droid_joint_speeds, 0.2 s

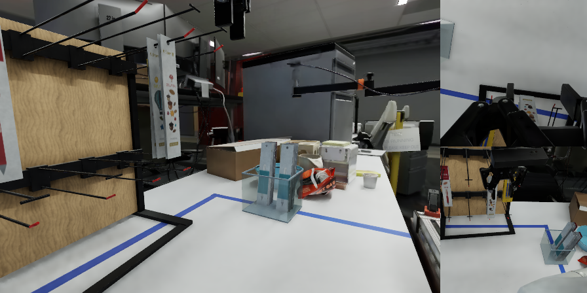R joints 9 -36 10 -141 3 106 4, 350 120 387, 1 -3 -100, -21 98 -3, 53. Camera 191 398 267, 54 -83 -13, -84 -54 -2

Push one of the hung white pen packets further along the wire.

[0.06, -0.48, -0.23, -0.38, -0.11, -0.01, -0.56, 0.39]
